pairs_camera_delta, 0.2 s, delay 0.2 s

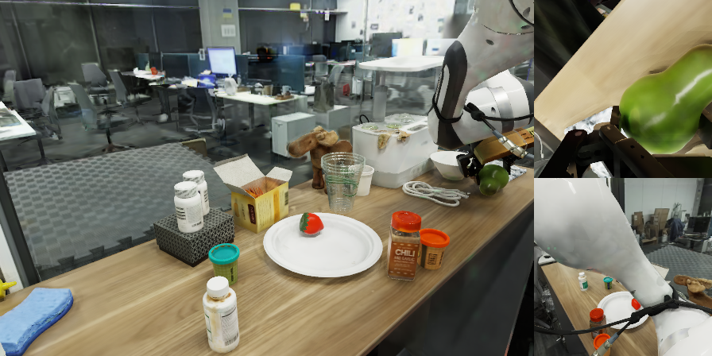R 567 -4 881, 44 70 56, -90 36 25, 64. Camera 376, -4 -93 -37

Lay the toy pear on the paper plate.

position x=-11 y=-24 z=-24 rotation rx=+0.2 ry=-0.5 rz=+0.2 grip=-40
